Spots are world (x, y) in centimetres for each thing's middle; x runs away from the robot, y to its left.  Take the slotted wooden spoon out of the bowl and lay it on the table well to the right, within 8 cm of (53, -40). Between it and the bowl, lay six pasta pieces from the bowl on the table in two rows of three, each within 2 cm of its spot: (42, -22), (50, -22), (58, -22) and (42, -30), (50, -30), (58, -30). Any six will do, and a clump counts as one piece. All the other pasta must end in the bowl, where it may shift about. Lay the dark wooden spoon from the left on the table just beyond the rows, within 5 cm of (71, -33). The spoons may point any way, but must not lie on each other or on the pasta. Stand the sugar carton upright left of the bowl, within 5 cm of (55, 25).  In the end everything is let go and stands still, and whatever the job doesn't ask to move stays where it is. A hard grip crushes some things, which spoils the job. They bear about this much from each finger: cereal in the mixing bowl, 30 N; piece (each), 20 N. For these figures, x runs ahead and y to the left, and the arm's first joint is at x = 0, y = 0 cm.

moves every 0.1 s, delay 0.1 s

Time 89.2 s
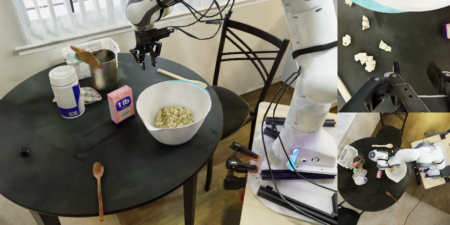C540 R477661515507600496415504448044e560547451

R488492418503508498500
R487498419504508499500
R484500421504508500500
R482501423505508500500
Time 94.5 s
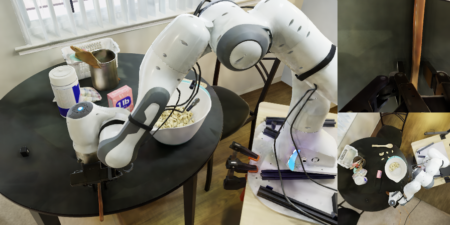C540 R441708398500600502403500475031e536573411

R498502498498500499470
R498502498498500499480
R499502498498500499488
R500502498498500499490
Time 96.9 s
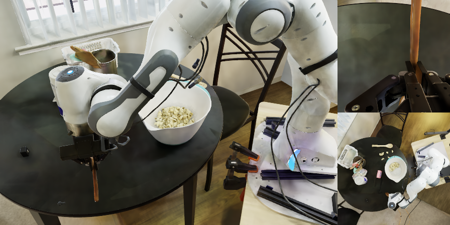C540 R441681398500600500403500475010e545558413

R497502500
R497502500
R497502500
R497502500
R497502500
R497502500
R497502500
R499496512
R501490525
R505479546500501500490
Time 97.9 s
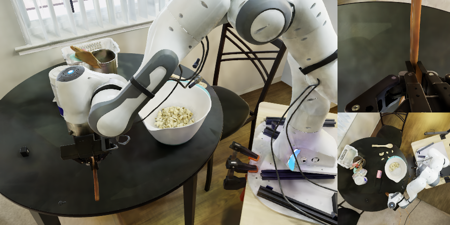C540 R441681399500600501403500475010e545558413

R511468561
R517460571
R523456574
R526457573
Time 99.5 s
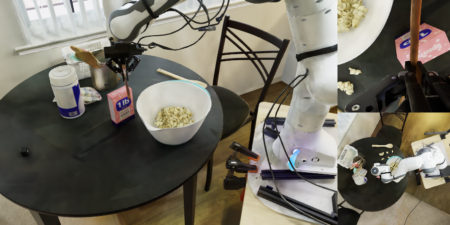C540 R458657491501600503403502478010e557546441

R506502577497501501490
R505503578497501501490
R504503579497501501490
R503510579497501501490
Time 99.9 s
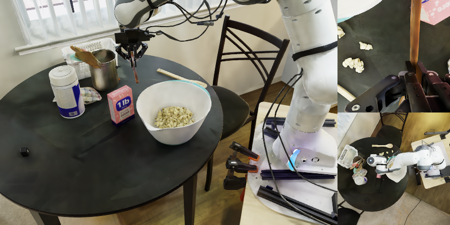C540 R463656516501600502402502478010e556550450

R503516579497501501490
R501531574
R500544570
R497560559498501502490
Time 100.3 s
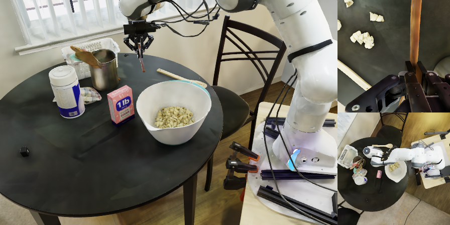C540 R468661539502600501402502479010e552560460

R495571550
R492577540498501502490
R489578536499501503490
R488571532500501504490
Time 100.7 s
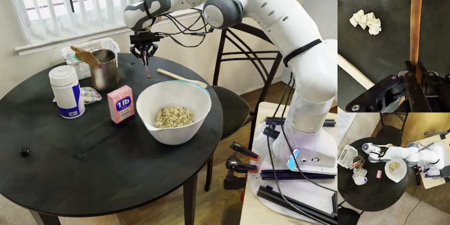C540 R471678552504600500402504480010e548574470

R488564528500501505490
R487551522500501505490
R487541517499501505490
R487532512499501506490
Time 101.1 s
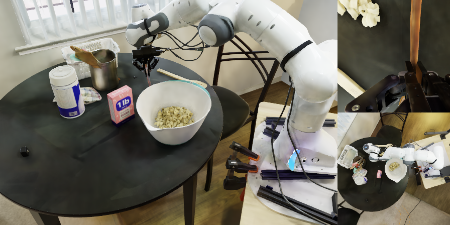C540 R472700560505600501402505480010e546592476

R487528509499501506490
R489519507499501505490
R489511506499501505490
R490505505499501505490
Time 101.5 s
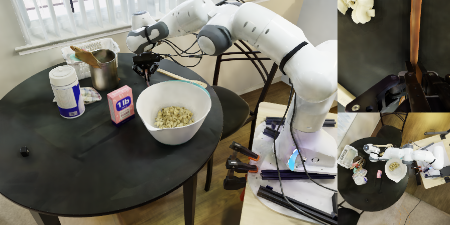C540 R471707561505600501402505480010e546600478

R491501504499502505490
R493501503499502505524
R494502502498502504524
R495502502499501504524
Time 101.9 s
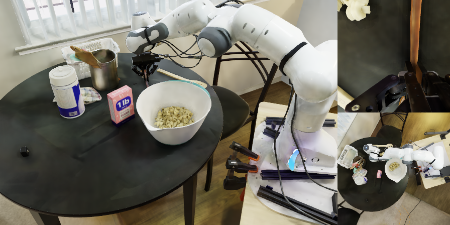C540 R470707562503600501402503480014e546602479

R497502502499501503515
R498502501500500501507
hold
hold
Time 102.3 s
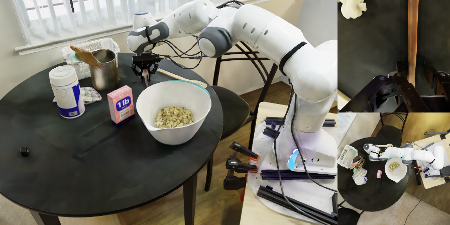C540 R469708562500600500402500481034e547603479

hold
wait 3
R503486495
R505473492
R504454481500507499500
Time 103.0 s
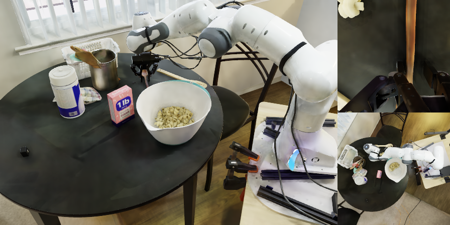C540 R468708562500600500402500481033e547602479

R504438470499513499500
R503426458499520499540
R503422449498525498540
R505423442498527498540
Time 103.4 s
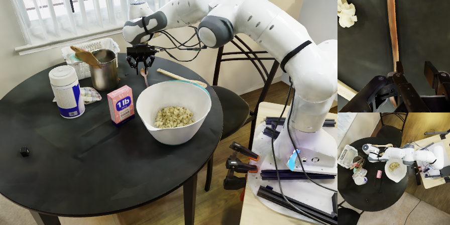C540 R464692558498600502400498490040e546590474

R507427438497529498535
R508436431497529497527
R507442426496530497518
R505454420496530498510
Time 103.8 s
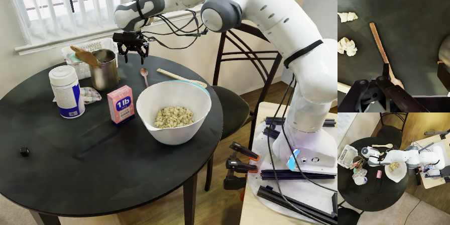C540 R458671543498600503401497515074e545572463

R504463416497530498500
R503472414497529498500
R503478414497529498500
R502485416498528498500
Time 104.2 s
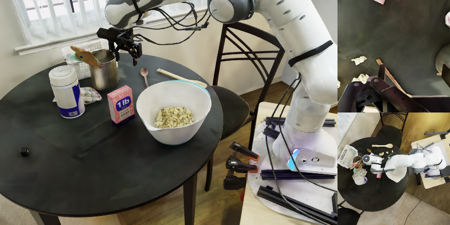C540 R454661523498600501407498538080e547561452

R501489420499528498500
R503494430500525498500
R504496441500523498500
R507500458501518498500
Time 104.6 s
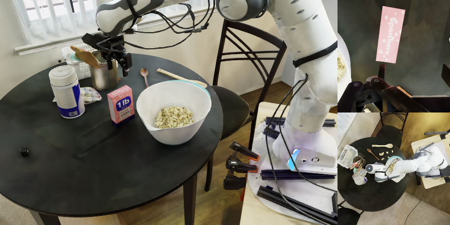C540 R448658496499600499421500561080e548555440

R510502472501514499500
R512502487501510499500
R514500495501507499500
R514497499501505499500
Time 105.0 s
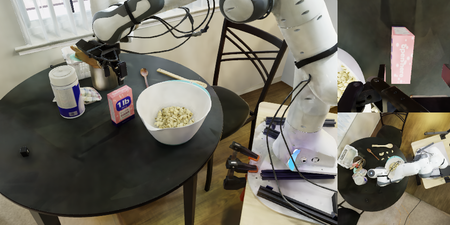C540 R446659486500600499428500569080e548554435

R514496500501504499500
R513495499501503499500
R513495498501503499500
R511496498
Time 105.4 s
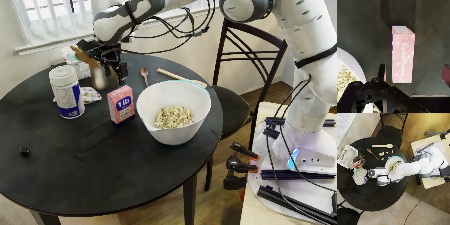C540 R447659487500600499430500571080e549553435

R509497498
R506499499
R503500500
hold
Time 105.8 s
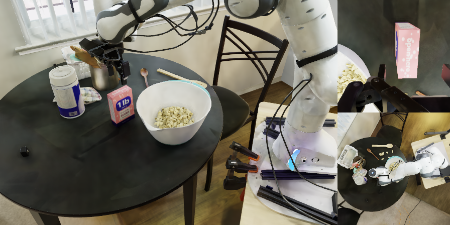C540 R450658486500600500431500572080e551551435

R498501501
R498501501
R497501501
R498501501
R498501501
R498501501
R498501501
R498501501
R497513501500500500495
R497524502500501500495
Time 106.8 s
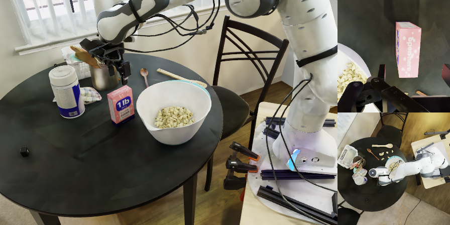C540 R450658486500600500431500572080e551551435

R497535502500501500489
R498542501499501500494
R498542499499502501490
R497540497498502501500
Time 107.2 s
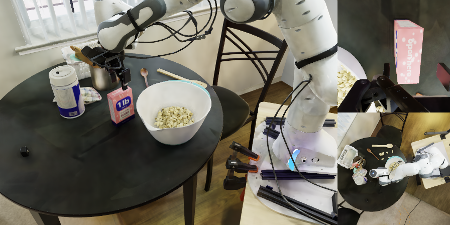C540 R450667487502600502431499572069e548554435

R497534496497502502493
R497529496496501502500
R497519496496501502500
R498511497496501502500
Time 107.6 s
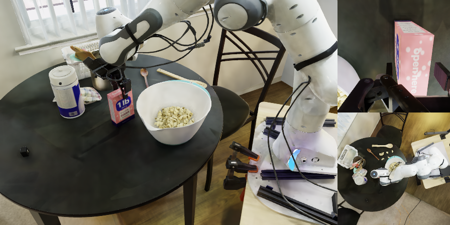C540 R450676487502600504431499573062e544558434

R497505497496501502460
R497502496496501502460
R497502496496501502460
R497502496496501502460
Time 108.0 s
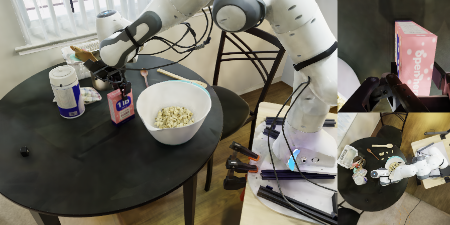C540 R450678487502600503432499573046e544559435

R498502498496500502460
R498502498497500501467
R499493498498499501469
R499484497499499500469
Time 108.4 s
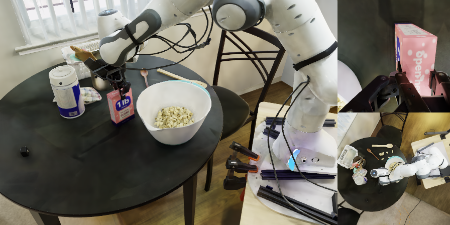C540 R450678487500600501433500574031e544559436

R499478497499499500469
R500472497
R500473498
R502475498
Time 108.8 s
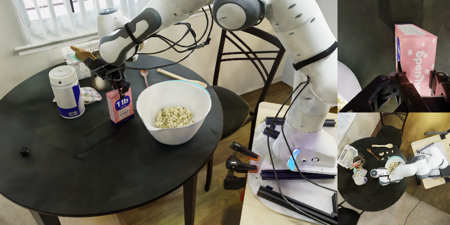C540 R449677487500600500432500574031e544558436

R503479499
R503482499
R504484500
R504484500
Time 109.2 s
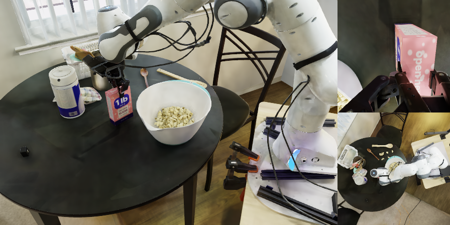C540 R449675486499600500432500574031e545557436

R503485500
R502488501
R502494502
R502499502
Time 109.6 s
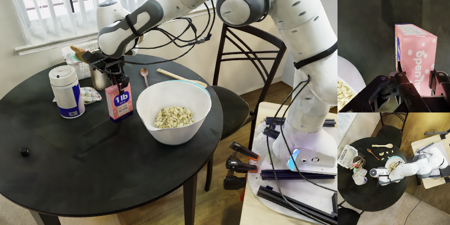C540 R449671486500600498432501574031e546556436

R501503502
R501504501
R500504501
R500504501
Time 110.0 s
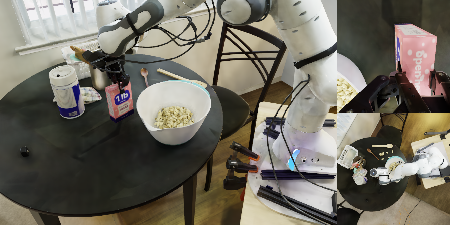C540 R450670486500600499432501573031e547555436

R500504501
R500503501
R500502501
hold
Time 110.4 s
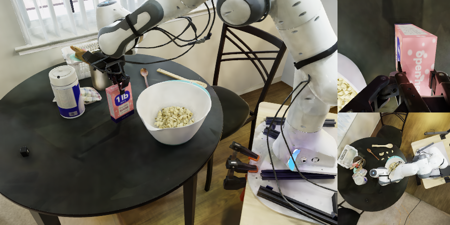C540 R450671486501600499432501573031e546556435

hold
hold
hold
hold
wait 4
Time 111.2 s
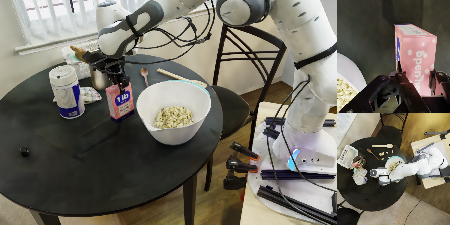C540 R450671486501600499432501573031e546556435

hold
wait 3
R499500486
R498500471
R496500448
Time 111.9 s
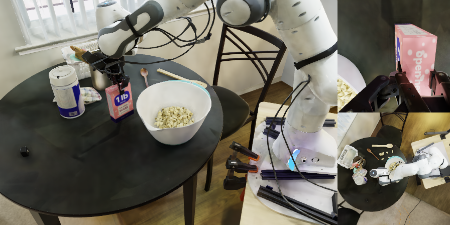C540 R449671485500600500432500573031e546556434

R496499429
R499498417
R502496413
R508495413
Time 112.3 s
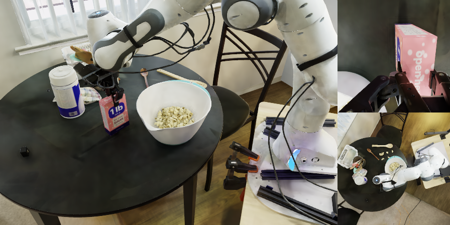C540 R446672466501600501432500573031e547554427

R513494416
R519494418
R524495419
R528495424
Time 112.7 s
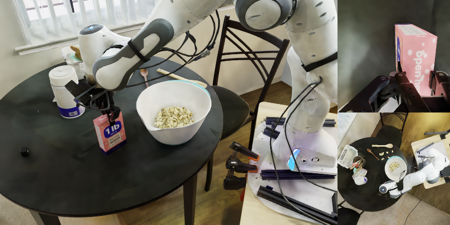C540 R447672439501600501432500573031e551551418

R530495429
R528496442
R524496453
R518502471
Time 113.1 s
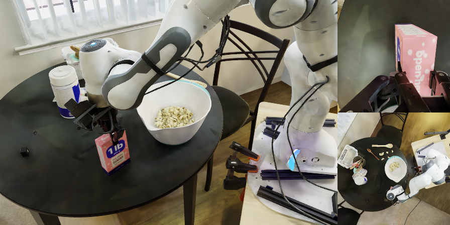C540 R453673419501600501432500573031e555547412

R513507484
R509510495
R506511499
R503509500
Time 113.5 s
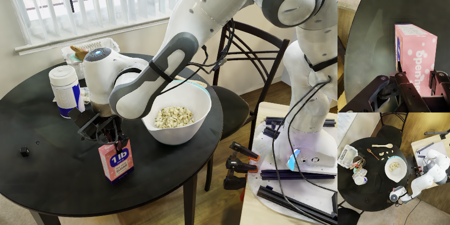C540 R457675412501600501432500573031e557546410

R501508499
R500506498
R500504498
R499503498
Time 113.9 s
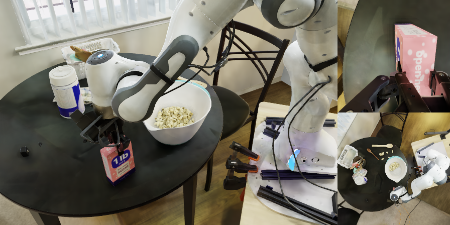C540 R458677412501600501432499573031e557546410

R499502498
R499501498498501500539
R499501498498501500539
R499501498499501500539
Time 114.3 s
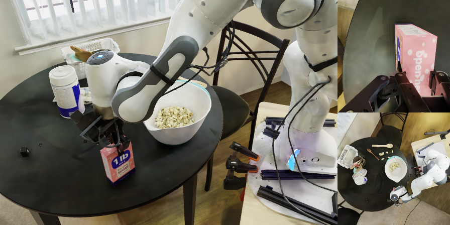C540 R458677412500600501432499573035e557547410

R500501498499500500531
R501502498499500500523
R502502499499500499515
R502502499499500499506
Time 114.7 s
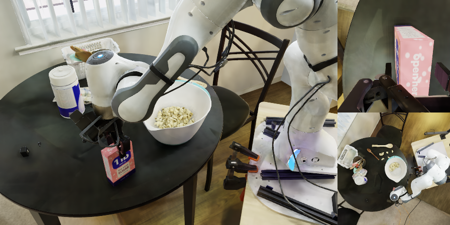C540 R457677412500600501432499573067e557547410

R502501500
R502501499
R502501499
R502501500
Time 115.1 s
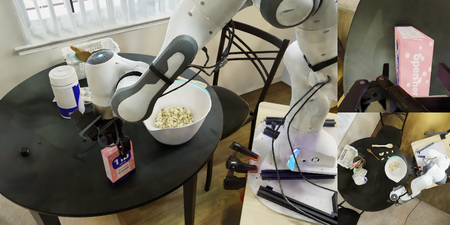C540 R457677412500600500432500574070e557547411

R502501500
R502501500
R502501501
hold
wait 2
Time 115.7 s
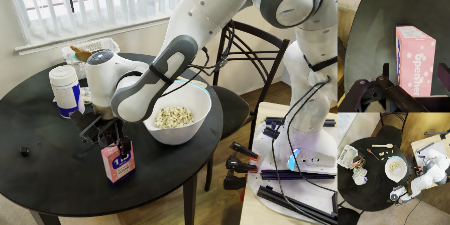C540 R457678411500600500432500573070e557547411

hold
hold
R500485501500500500508
R500471500500500500508
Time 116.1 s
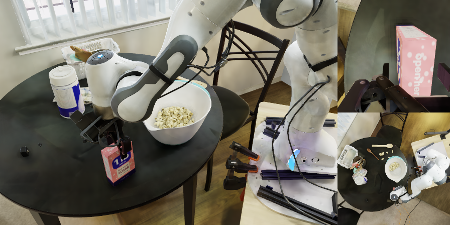C540 R458678411501600500432501573070e557547411

R504452499500500501515
R509437497501500501509
R523427493502500501508
R537424490
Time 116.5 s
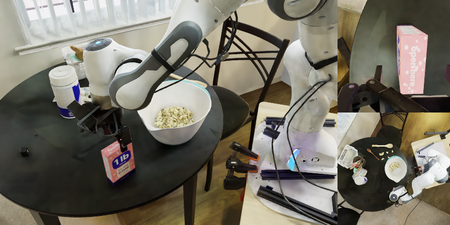C540 R457669411501600498432502573087e560543412

R545432488
R548440489
R541455492
R534467496502502501500
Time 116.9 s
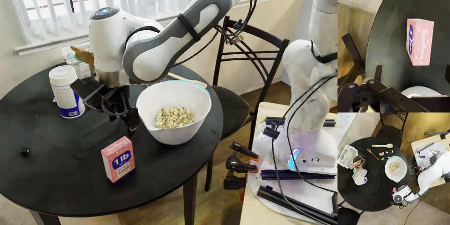C540 R465648407501600498431502572087e574534417

R523481500502502501500
R514492502503502501500
R508497503503503501500
R505500503504503501500
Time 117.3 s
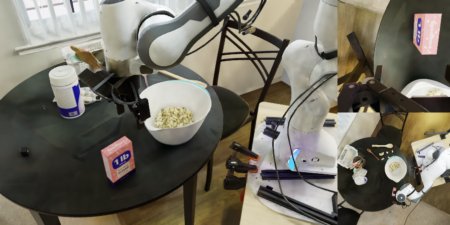C540 R473640405501600497430503572087e583530422

R503499503504502501500
R502498502504502501500
R502498501503502501500
R501498501
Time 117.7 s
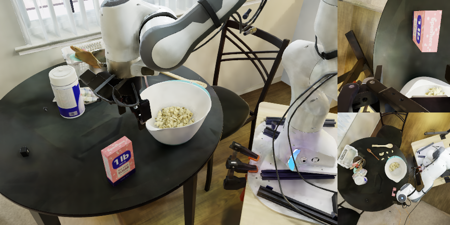C540 R474641405501600499431501573087e584530422

R501498502
R500499502
hold
hold
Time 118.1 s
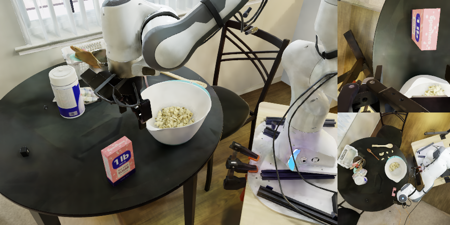C540 R474640406500600501432500574087e584530422

hold
hold
hold
hold
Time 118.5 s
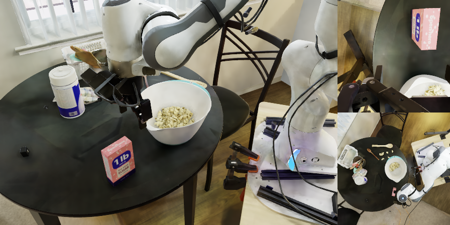C540 R474640406500600501432500574087e585530422

hold
hold
hold
hold
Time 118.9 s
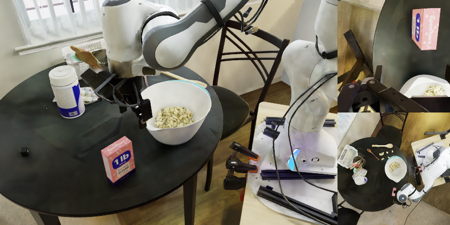C540 R474640406500600501432500574087e585530422

hold
hold
hold
hold
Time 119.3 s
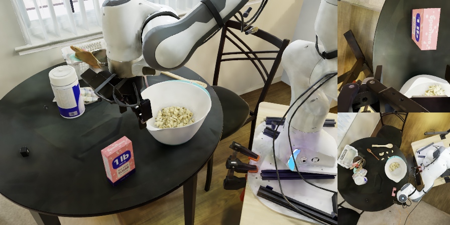C540 R474640406500600501432500574087e585530422

done
